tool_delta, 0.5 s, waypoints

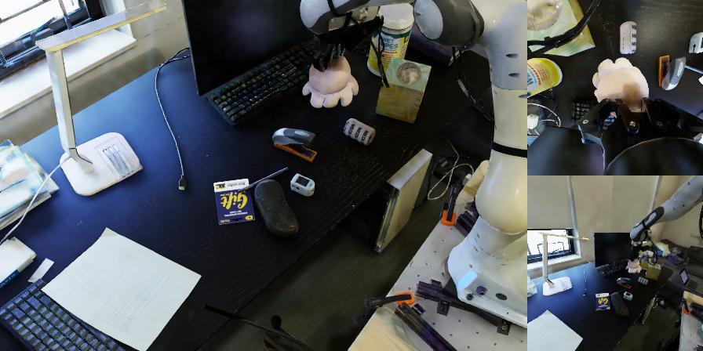R 169 977 1112, 0 100 -2, -66 -1 -75, 35. Camera 1135, -1 79 61, 100 1 0

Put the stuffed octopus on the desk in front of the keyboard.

R485490566502499499466
